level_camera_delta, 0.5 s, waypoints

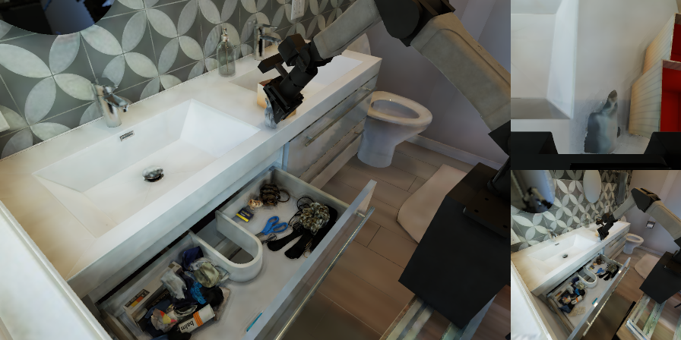R 80 493 832, -45 82 37, 64 1 77, 32. Camera 535, 0 64 77, 100 0 0

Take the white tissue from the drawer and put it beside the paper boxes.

R527406481504500503542
